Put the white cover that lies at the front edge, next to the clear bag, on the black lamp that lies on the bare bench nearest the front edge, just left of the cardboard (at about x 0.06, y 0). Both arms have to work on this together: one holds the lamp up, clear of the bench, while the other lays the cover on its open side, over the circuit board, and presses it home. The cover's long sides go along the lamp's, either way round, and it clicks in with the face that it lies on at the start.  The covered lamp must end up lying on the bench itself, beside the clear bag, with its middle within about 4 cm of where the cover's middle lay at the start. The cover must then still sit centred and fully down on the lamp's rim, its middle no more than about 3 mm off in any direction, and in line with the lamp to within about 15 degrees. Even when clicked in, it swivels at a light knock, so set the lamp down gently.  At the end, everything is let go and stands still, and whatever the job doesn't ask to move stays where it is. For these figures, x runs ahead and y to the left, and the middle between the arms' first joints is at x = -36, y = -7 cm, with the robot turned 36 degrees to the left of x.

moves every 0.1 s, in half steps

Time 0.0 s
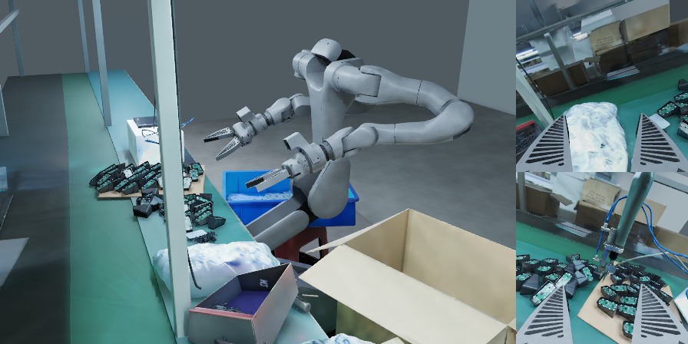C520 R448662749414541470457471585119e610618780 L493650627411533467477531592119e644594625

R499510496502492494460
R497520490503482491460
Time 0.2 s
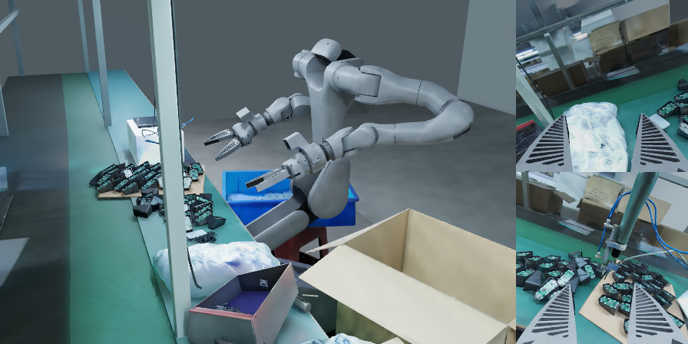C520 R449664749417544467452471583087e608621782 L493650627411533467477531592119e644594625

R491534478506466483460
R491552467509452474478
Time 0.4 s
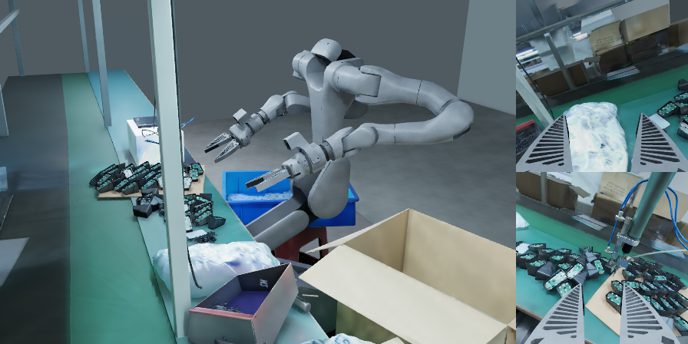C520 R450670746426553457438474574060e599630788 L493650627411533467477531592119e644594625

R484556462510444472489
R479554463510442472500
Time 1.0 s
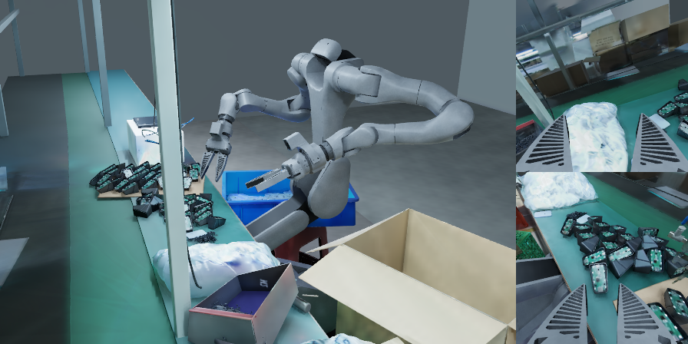C520 R451690735483574435403497523053e544643818 L493650627411533467477531592119e644594625

R479526493510468489500
R480510497506480494500
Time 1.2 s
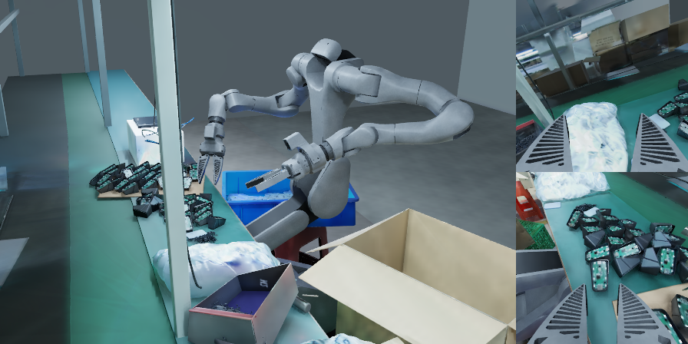C520 R450693735492577437401501513053e534639822 L493650627411533467477531592119e644594625

R491502495501490496500e462478516
R490494498e486482516
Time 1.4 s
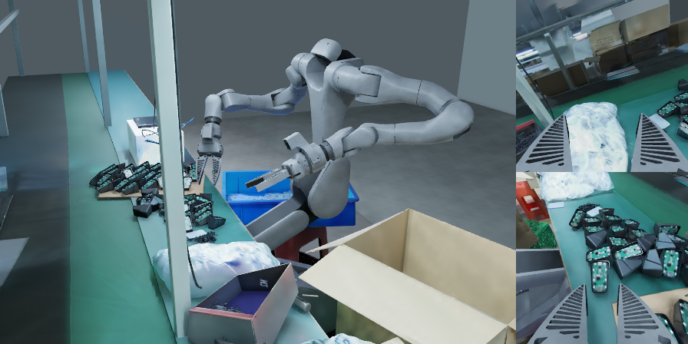C520 R449693734495577437401502511053e530638823 L493650627411533467477531592119e644594625

hold
hold
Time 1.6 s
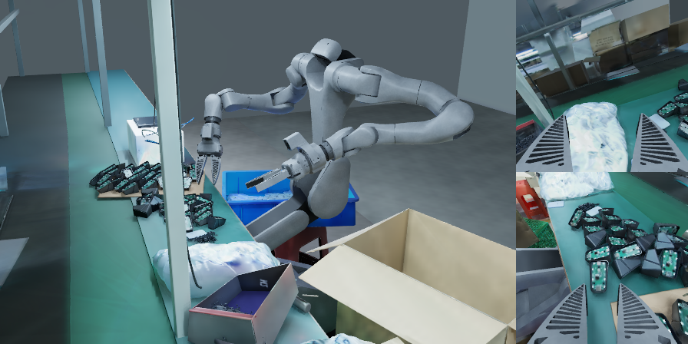C520 R449693735495577437401502511053e530637823 L493650627411533467477531592119e644594625

hold
hold
hold
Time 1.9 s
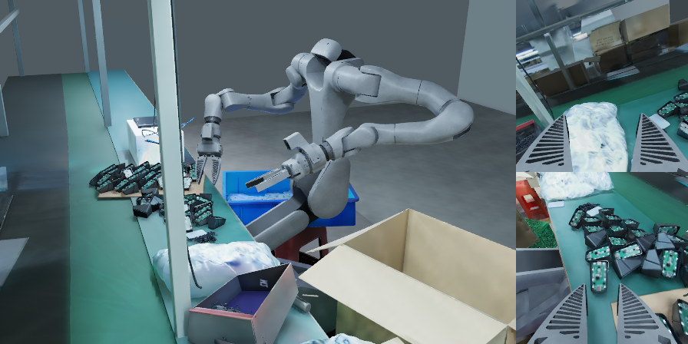C520 R449693734495577437401502510053e530637823 L493650627411533467477531592119e644594625

hold
R503512486
R507524475
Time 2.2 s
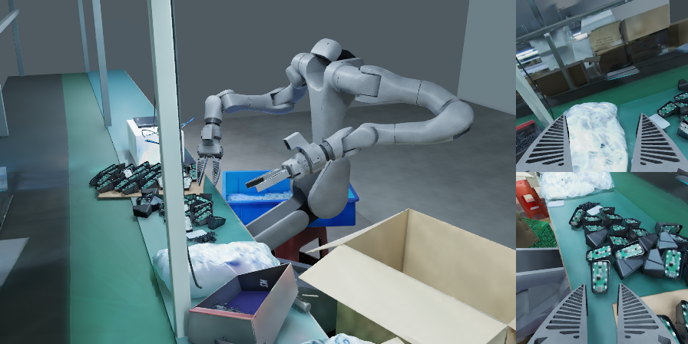C520 R450695733495577437401502510053e530637823 L493650627411533467477531592119e644594625

R504532465
R496536463499502502500e491498501
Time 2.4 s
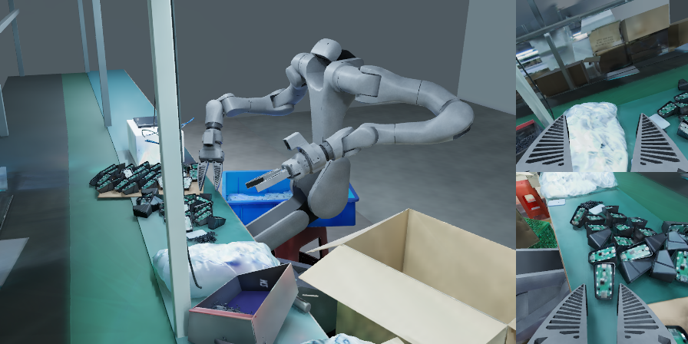C520 R451699729495577436401502510053e530638822 L493650627411533467477531592119e644594625

R491530473e488492504
R493522483
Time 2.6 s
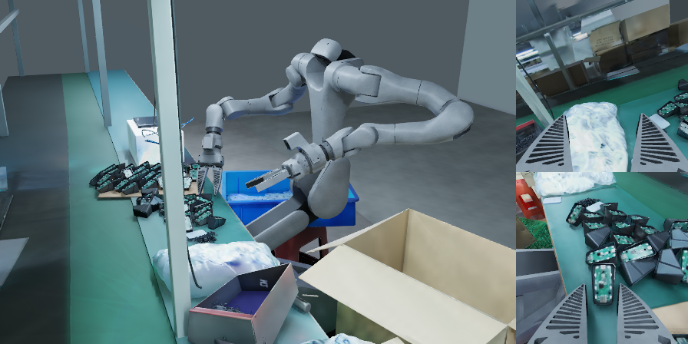C520 R450702727494577436401502511053e529637823 L493650627411533467477531592119e644594625

R494510487
R494500494
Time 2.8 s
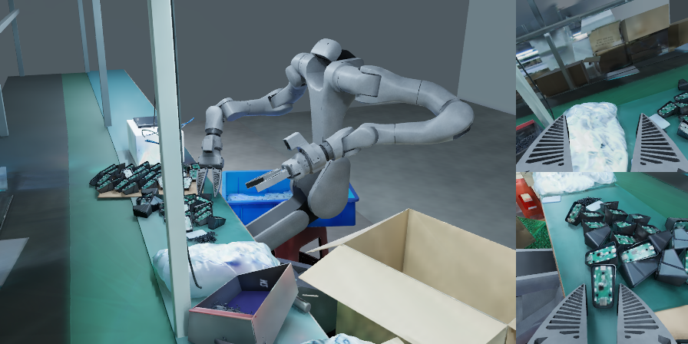C520 R450703726494577436401502511053e528638822 L493650627411533467477531592119e644594625

R494498498
R496498499
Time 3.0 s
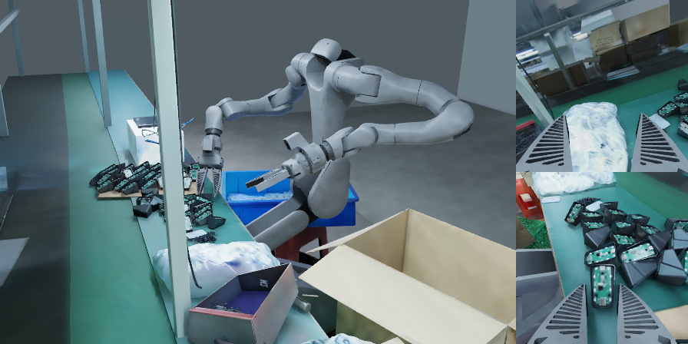C520 R450703726494577436401502511053e528638822 L493650627411533467477531592119e644594625

hold
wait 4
R500500500502500501474 L500500500500500500460
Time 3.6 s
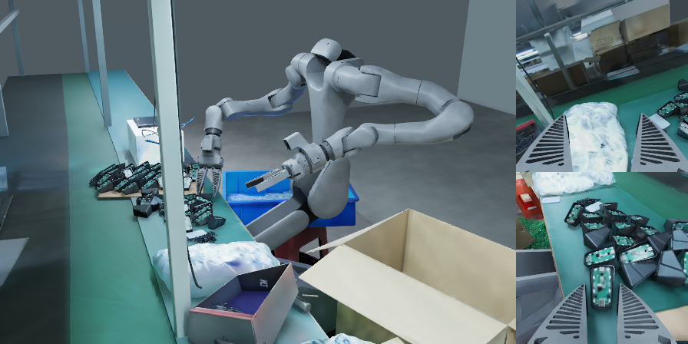C520 R450703725494577436401502511045e528638822 L493650627411533467477531592108e644594625

R500500500500500500474 L500500500500500500460
R499500502500500500491 L500500500500500500467
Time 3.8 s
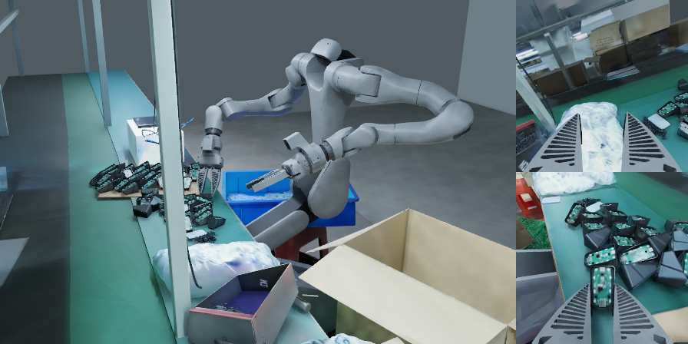C520 R450703725494577436401501511037e528638822 L493650627411533467477531592072e644594625

R499500502500502500492 L500500500500500500489
R500500500500500500492
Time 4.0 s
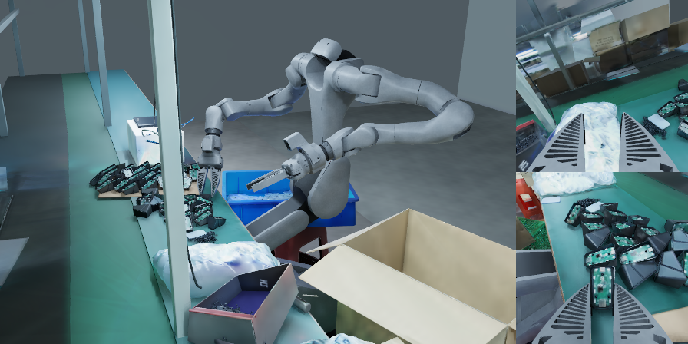C520 R450703725494577436401501511037e528638822 L493650627411533467477531592063e644594625

R499500502500500500492
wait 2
R502486507 L496504511501510498500
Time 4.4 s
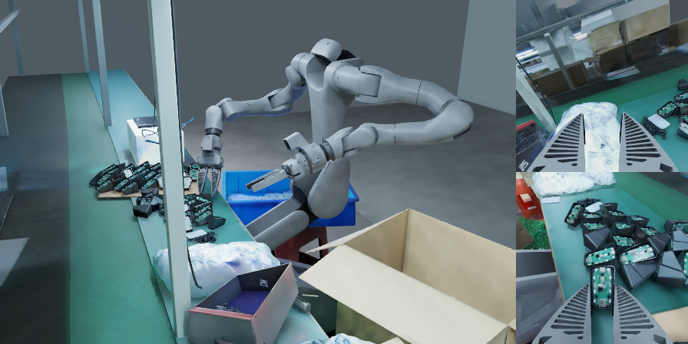C520 R449702726494577436401501511037e528638822 L493649627411533469479531593063e644593625

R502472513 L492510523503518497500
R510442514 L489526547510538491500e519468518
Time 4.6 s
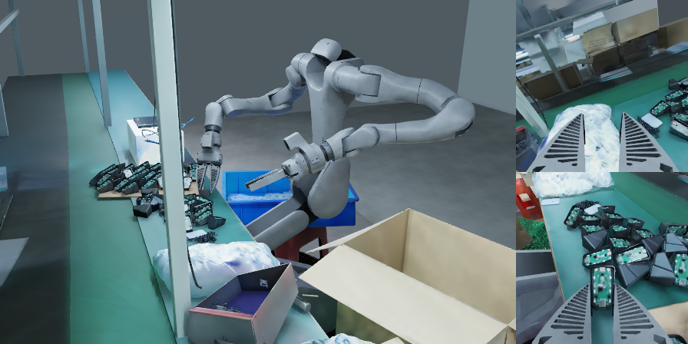C520 R448698727493577436401500511037e528636823 L491650631409535479489530595063e645590625

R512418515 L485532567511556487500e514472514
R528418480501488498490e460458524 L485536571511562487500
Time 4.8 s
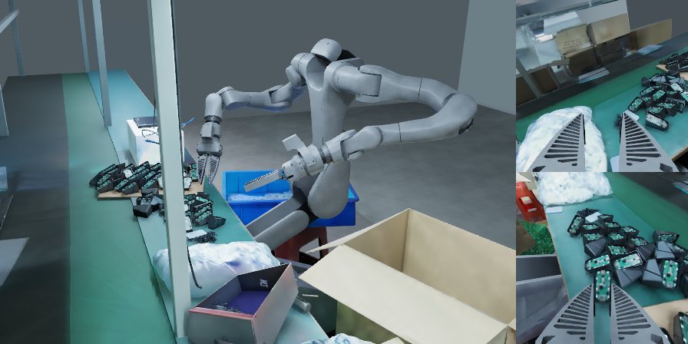C520 R450689728494577436401501510026e526634825 L490654639408540500512526596063e645587625

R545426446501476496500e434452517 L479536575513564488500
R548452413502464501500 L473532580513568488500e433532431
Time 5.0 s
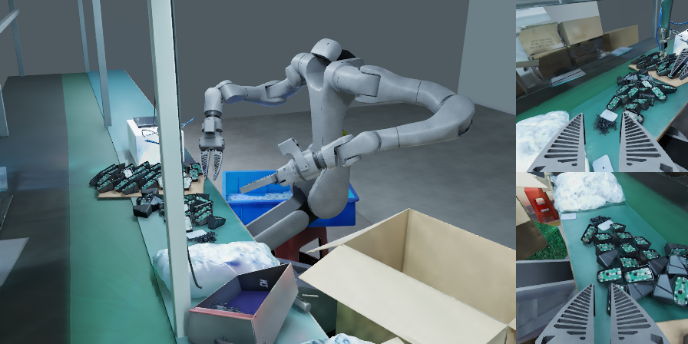C520 R456684721502577436400503500026e519630826 L489658647414544525536519591063e640588619

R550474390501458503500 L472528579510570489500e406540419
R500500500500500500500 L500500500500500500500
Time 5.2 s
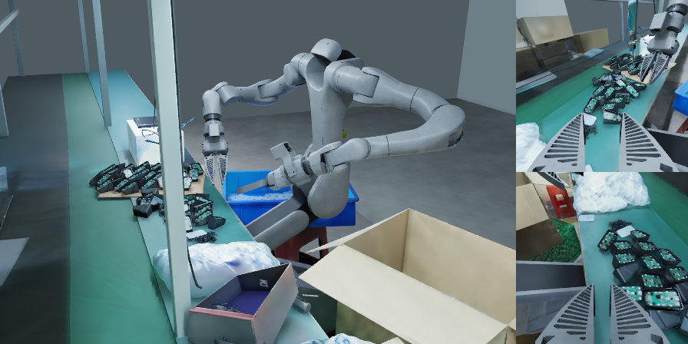C520 R459682714508577437401502490026e512628824 L487660652420546539551516585063e634591614

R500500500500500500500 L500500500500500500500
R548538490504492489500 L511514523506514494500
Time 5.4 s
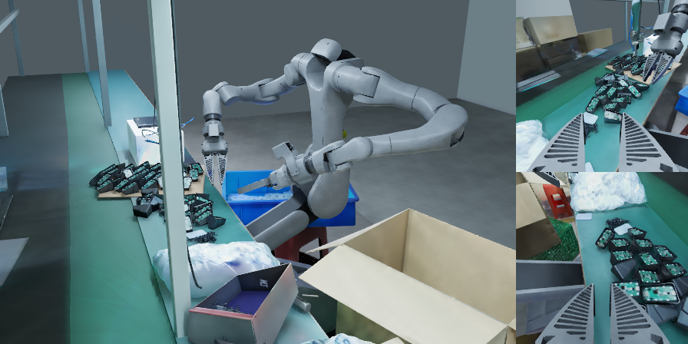C520 R462686714510578438401505490026e513628825 L489662653421546540552514585063e635591615

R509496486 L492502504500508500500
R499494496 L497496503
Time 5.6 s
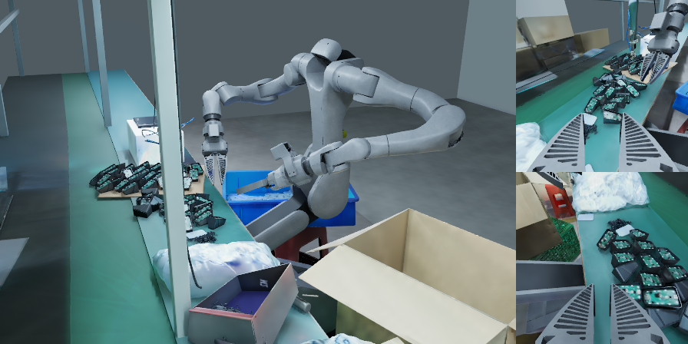C520 R462685714511578438401505489026e512628825 L488662653422546542553514584063e634591614

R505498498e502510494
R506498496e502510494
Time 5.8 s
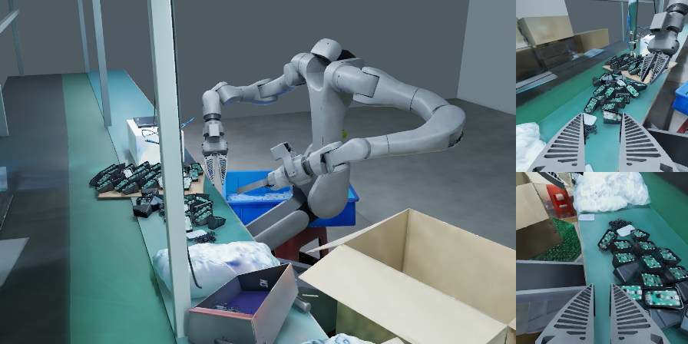C520 R463685713511578438401505488026e512628824 L488662653422546542553514584063e634591614

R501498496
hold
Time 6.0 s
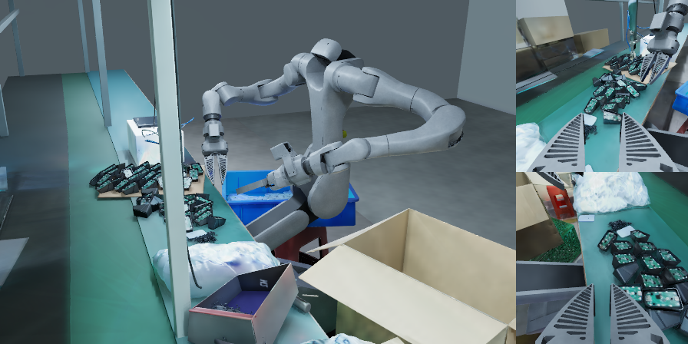C520 R462685713511578438401505488026e512628824 L488661653422546542553514584063e633591614

hold
hold
R493504512500504500528
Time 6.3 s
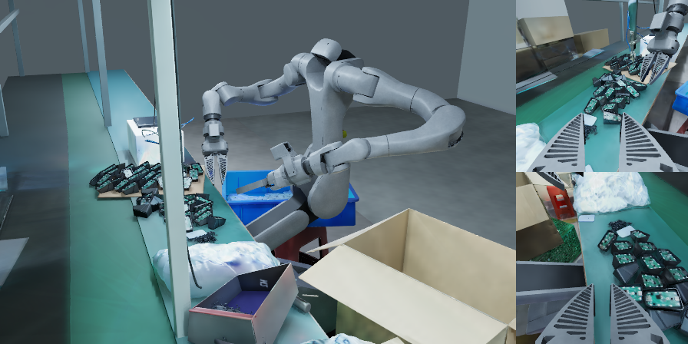C520 R462685713511578438401505489032e512628824 L488661653422546542553514583063e633591614

R484508526499508502528
R470524555499518502515
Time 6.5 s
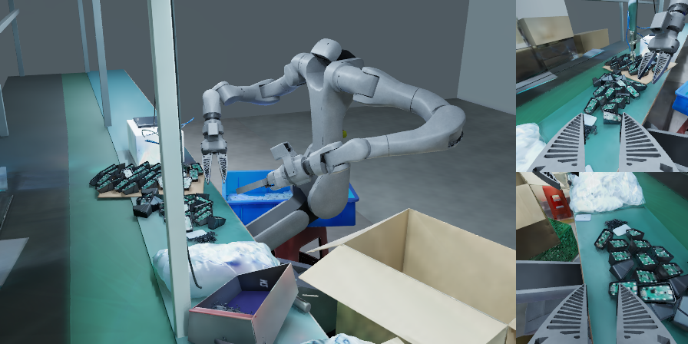C520 R459685717507577437400503493052e515628826 L488661653422546542553514583063e633591614

R455536577499528502500e566494530
R463544578500528500500e565496526
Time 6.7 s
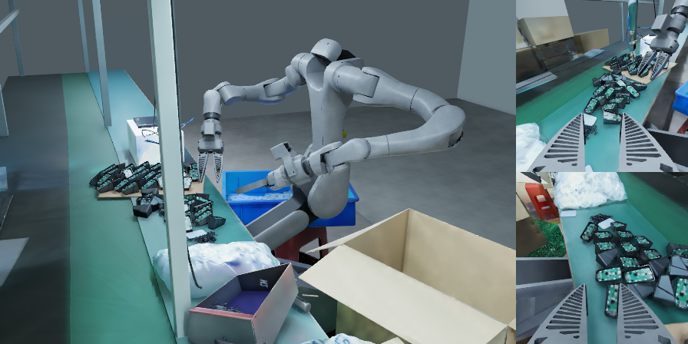C520 R452687725499577437400501504053e521628828 L488661653422546542553514583063e633591614

R477542570501522498500
R485528548500516500500
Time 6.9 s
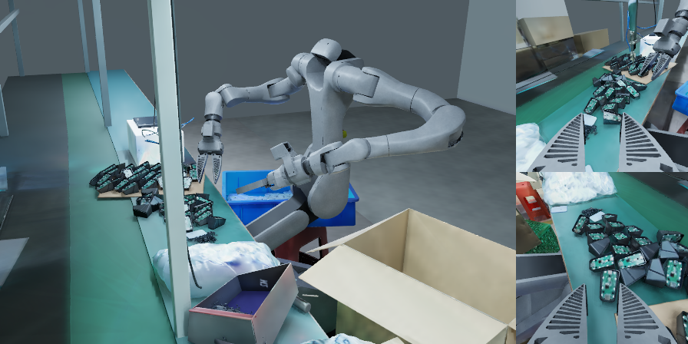C520 R450690731495577437401502511053e526628830 L488661653422546542553514583063e633591614

R488520532500510500500
R495510515
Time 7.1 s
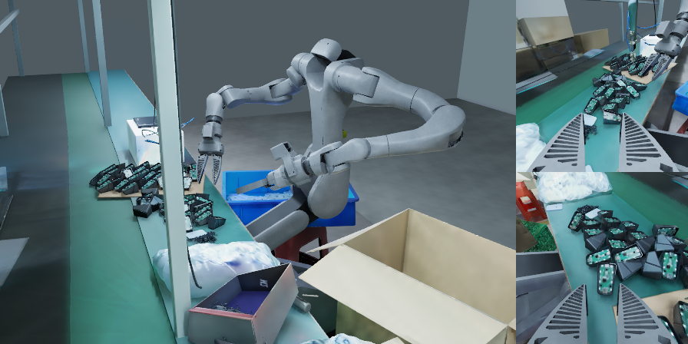C520 R449692733493577437401502513053e528629830 L488661653422546542553514583063e633591614

R495504507
R497502503
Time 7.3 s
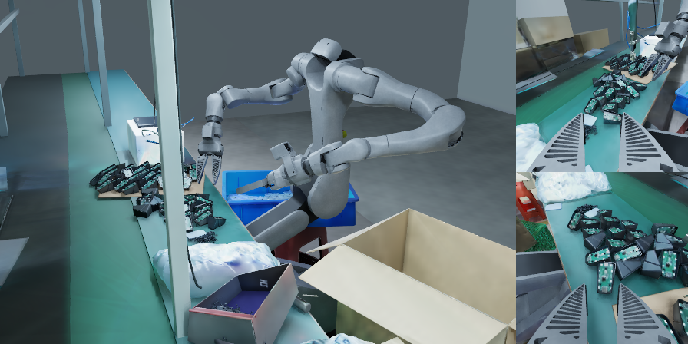C520 R449692733493577437401502514053e528629830 L488661653422546542553514583063e633591614

R497502503
R497502503
R497500503
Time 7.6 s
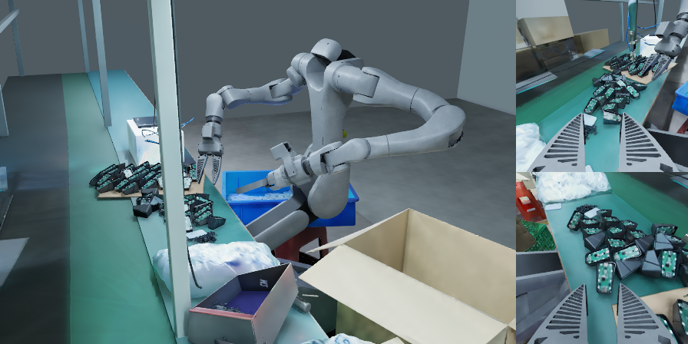C520 R449692733493577437401502514053e528629830 L488661653422546542553514583063e633591614

hold
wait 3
R496518488499508502492
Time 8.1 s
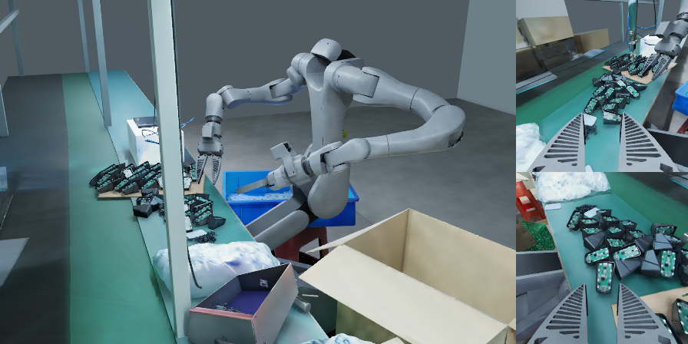C520 R448693733491577437401501515051e529629830 L488661653422546542553514583063e633591614

R494534476499516502492
R503542469499512497500
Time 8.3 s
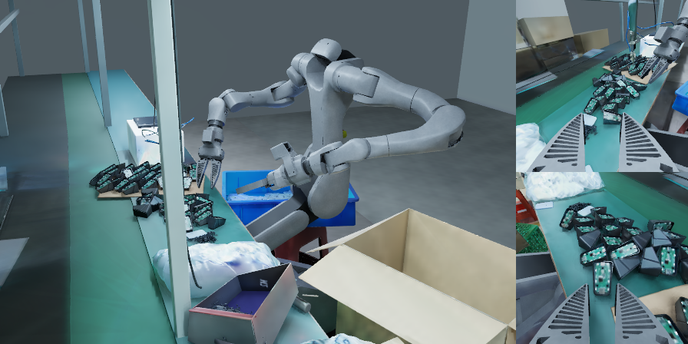C520 R448697731488577437402501520045e530632828 L488661653422546542553514583063e633591614

R494538468498506499500
R488530474
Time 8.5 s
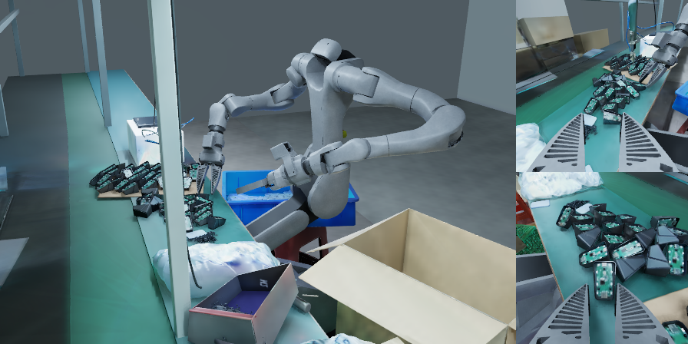C520 R448701728487577437402502521045e530634826 L488661653422546542553514583063e633591614

R489520477
R493508485
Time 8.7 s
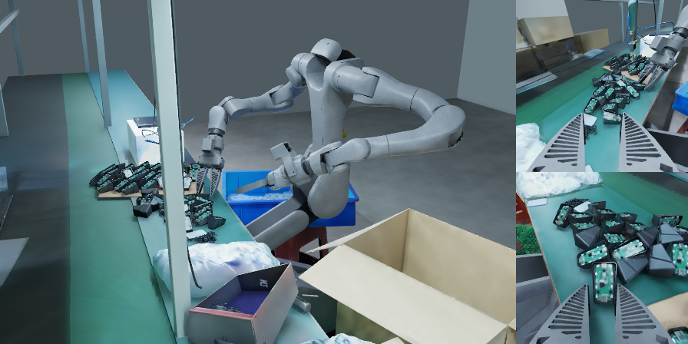C520 R447703726487577437402502522045e530635825 L488661653422546542553514583063e633591614

R494500494
R497500497
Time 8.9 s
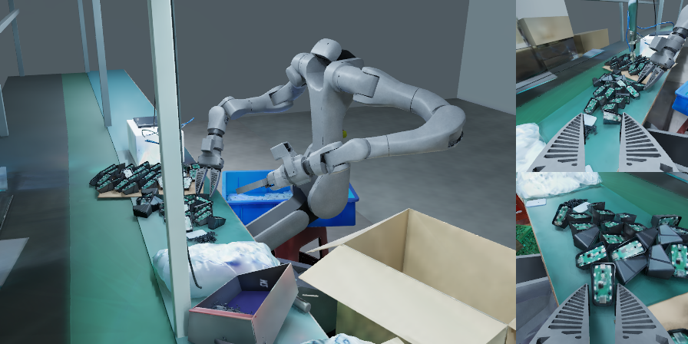C520 R447703726487577437402501522045e529635825 L488661653422546542553514583063e633591614

hold
hold
hold
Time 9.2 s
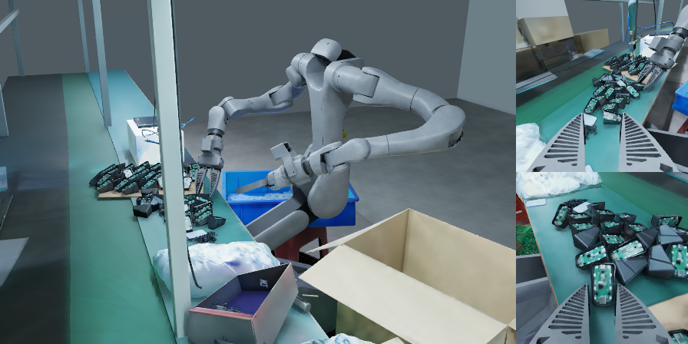C520 R447703726487577437402501522045e529635825 L488661653422546542553514583063e633591614

hold
hold
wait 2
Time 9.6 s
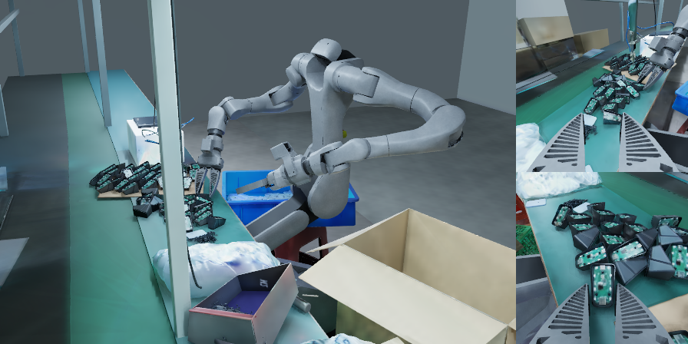C520 R446703726487577437402501522045e529635825 L488661653422546542553514583063e633591614

R500500500500500500482
R500500500501500498482
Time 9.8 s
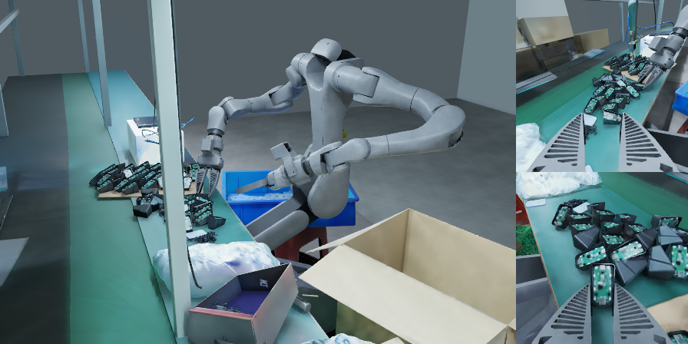C520 R446703725487577437402501522036e529635825 L488661653422546542553514583063e633591614

R500500500501500498491
R501500503500500500491
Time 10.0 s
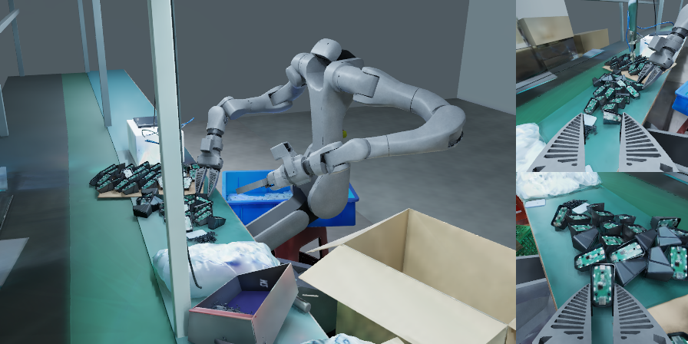C520 R446703725487577437402501522036e529635825 L488661653422546542553514583063e633591614

R504502501501500498492
hold
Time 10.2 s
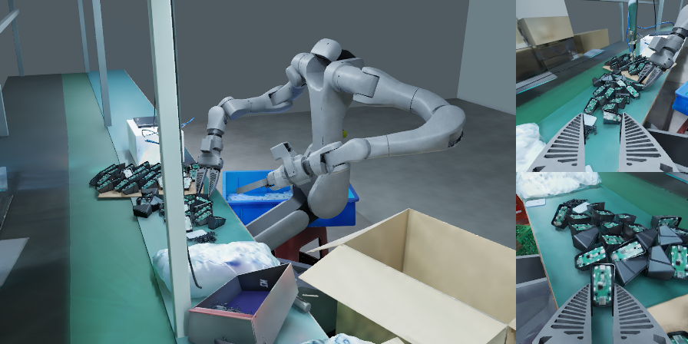C520 R446703726487577437402501522036e529635825 L488661653422546542553514583063e633591614

hold
hold
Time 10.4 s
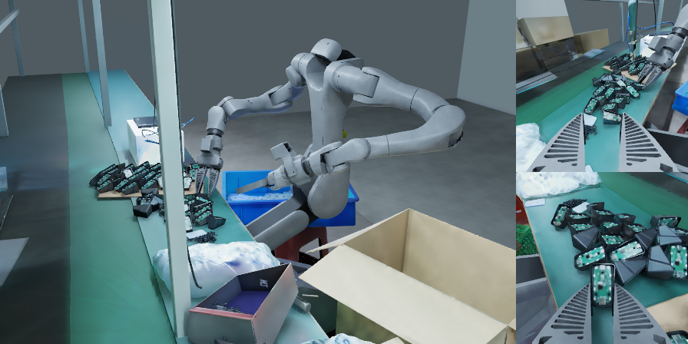C520 R446703726487577437402501522036e528635825 L488661653422546542553514583063e633591614

hold
R503490503
R504478508
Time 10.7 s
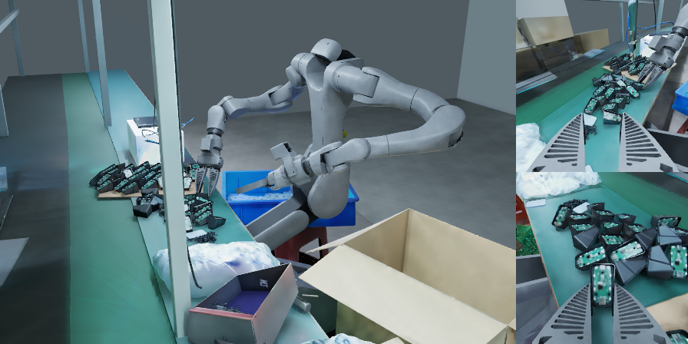C520 R446702726487577437402501522036e528635825 L488661653422546542553514583063e633591614

R505458515
R509448516 Le507518509
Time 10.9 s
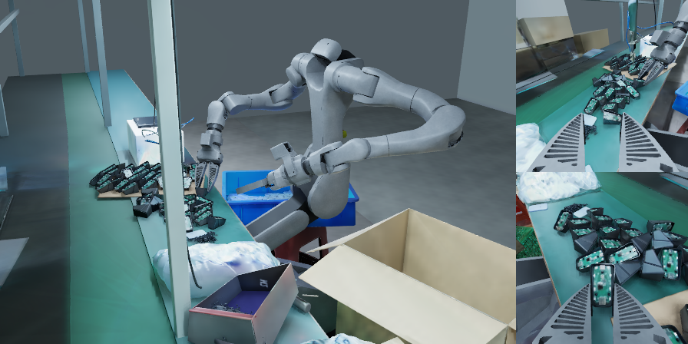C520 R446697728487577437402501522036e528633826 L488661654422546542553514583063e634592614

R514432509 Le509522512
R515416501500496500490 L498498493
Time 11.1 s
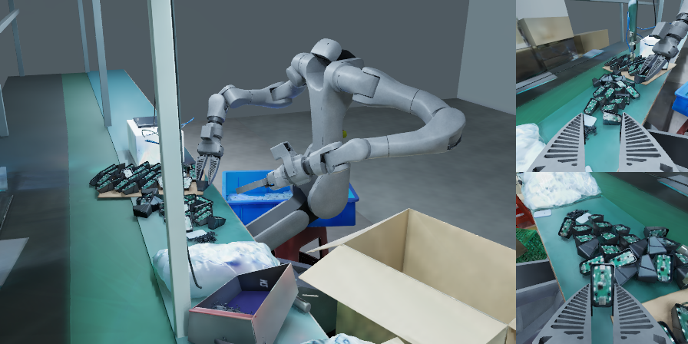C520 R447689728487577437402501522036e527631828 L488661653422546542553514584063e634593615

R533436463502478501490
R547460428502464501490
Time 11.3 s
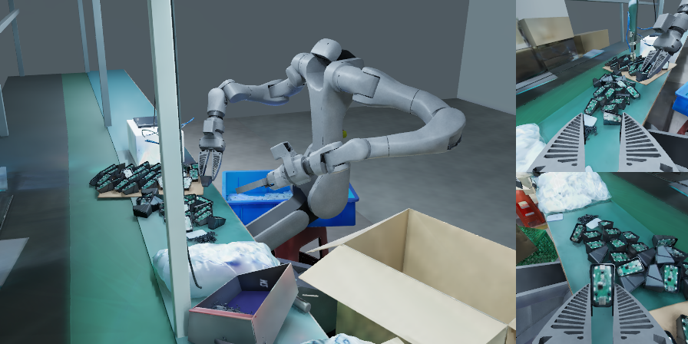C520 R453685724495577437401503512036e522629828 L488661653422546542553514584063e634594614

R544468407499458504490 L498506512501510496500
R537472398498456506490 L493510525504522495500
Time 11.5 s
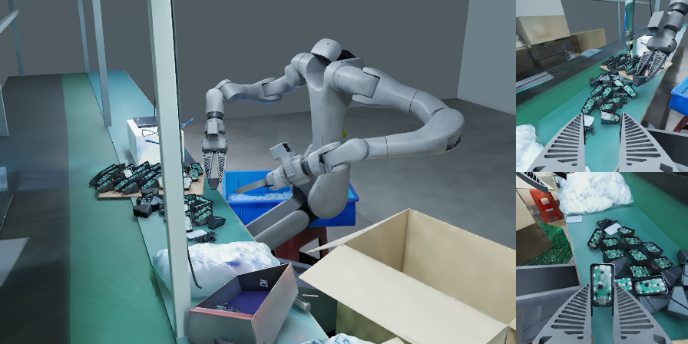C520 R461684714506577437400505497036e514627826 L488662655425547546558512581063e631594612

R532474399498456506490 L480514544506540494500e412508438
R520464397497456509490 L473514558508554495500e363498421
